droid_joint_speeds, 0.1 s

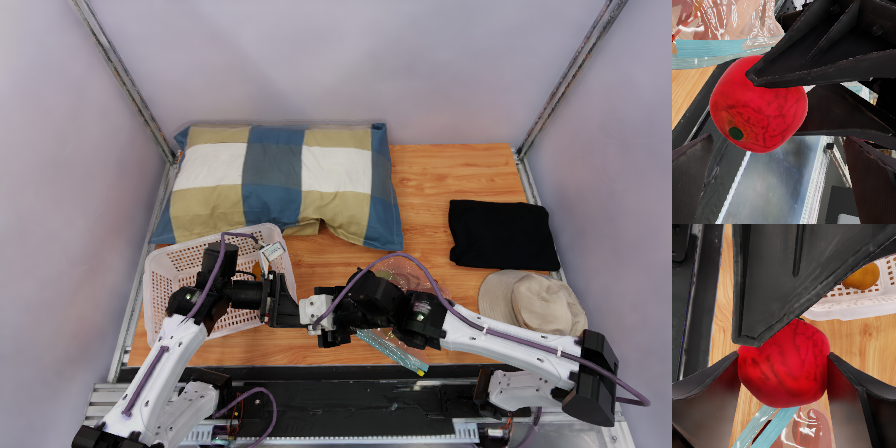R joints 66 78 62 -18 -15 -29, 141 73 208, 9 84 -53, 96 7 28, 58. L joints -14 56 43 -38 66 -18, 140 105 216, 2 -95 -31, -39 -29 87, 91. Camera -87 32 985, 50 0 -87, -1 -100 -1

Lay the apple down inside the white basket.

[0.01, -0.01, -0.04, 0.03, 0.03, 0.02, 0.42, -0.14, -0.01, -0.07, 0.31, -0.12, -0.24, 0.01]
